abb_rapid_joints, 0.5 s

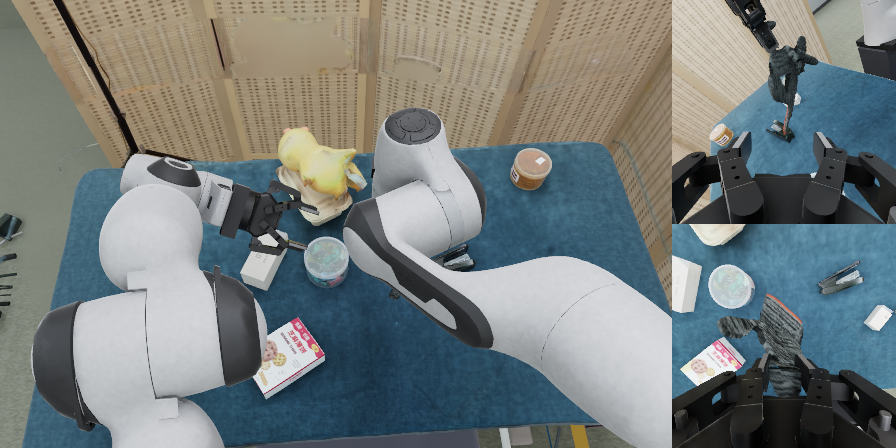R joints 18 -12 9 -130 2 119 -16, 427 -30 311, 0 0 -100, -5 -100 0, 26. L joints -21 14 34 -124 -66 90 132, 494 128 256, -11 -91 -40, -78 33 -53, 60. Camera -19 53 1181, 49 2 -87, 0 -100 -2
T_ROB_R: MoveAbsJ [18.3,-11.9,8.7,-130.3,1.9,118.6,-16.2], vmax, fine, tool0;
T_ROB_R: g_MoveTo 26.3;
T_ROB_L: MoveAbsJ [-21.0,14.3,33.6,-124.2,-66.0,90.2,131.5], vmax, fine, tool0;
T_ROB_L: g_MoveTo 59.7;

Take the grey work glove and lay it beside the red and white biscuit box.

T_ROB_R: MoveAbsJ [18.3,-12.5,8.7,-131.0,1.9,118.9,-16.3], vmax, fine, tool0;
T_ROB_R: g_MoveTo 0.2;
T_ROB_L: g_MoveTo 60.0;
